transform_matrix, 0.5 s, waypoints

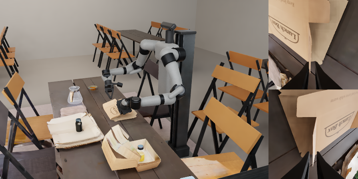R 397 -134 69, 3 63 -77, 18 76 63, 11. L 404 153 67, 6 -61 -79, -23 76 -61, 10. Camera 882 1695 821, -33 -88 -34, -94 35 0
right matrix: -0.983 0.181 0.032 0.397 0.160 0.757 0.634 -0.134 0.091 0.628 -0.773 0.069; gripper: 0.011
left matrix: -0.972 -0.226 0.062 0.404 -0.215 0.760 -0.613 0.153 0.092 -0.610 -0.787 0.067; gripper: 0.010

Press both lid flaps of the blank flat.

right matrix: -0.990 0.144 0.005 0.397 0.125 0.848 0.515 -0.107 0.070 0.510 -0.857 0.044; gripper: 0.002
left matrix: -0.985 -0.170 0.015 0.399 -0.153 0.845 -0.512 0.122 0.074 -0.506 -0.859 0.045; gripper: 0.003
